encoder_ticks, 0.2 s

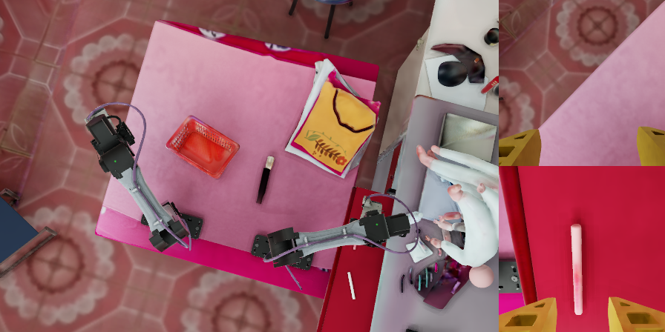R joints -63 81 80 -87 0 -64, 104 -394 191, 1 -2 -100, 1 -100 2, 27. L joints 48 69 86 -75 0 0, 179 390 286, 36 40 -85, 75 -66 0, 54. Camera -100 -104 1957, 18 5 -98, 27 -96 0
1332,2965,2953,1053,2048,1323,27,2599,2833,3022,1200,2047,2047,54

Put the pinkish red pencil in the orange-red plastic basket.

1326,2961,2891,1114,2052,1323,26,2599,2833,3022,1200,2047,2047,55
